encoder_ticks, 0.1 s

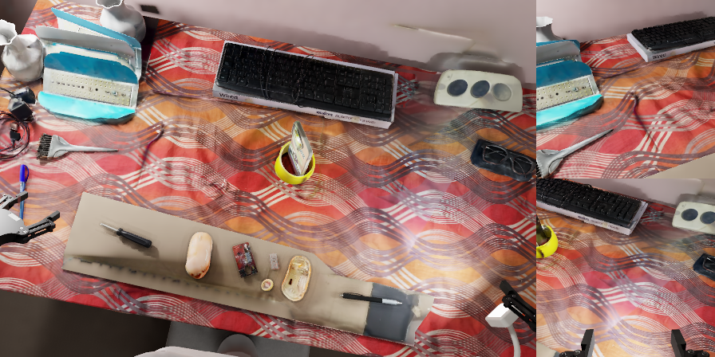R joints -54 28 79 -127 32 42 67, 260 -425 278, 76 31 -58, 38 -92 1, 70. L joints 45 16 -58 -119 -14 27 -68, 256 427 151, 76 -30 -58, -35 -94 2, 70. Camera 156 18 850, 33 -1 -95, 17 -98 7
1433,2372,2943,605,2416,2525,2815,70,2557,2228,1383,690,1894,2350,1269,70

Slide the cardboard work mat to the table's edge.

1430,2375,2936,603,2411,2517,2816,30,2555,2239,1390,696,1897,2343,1266,30
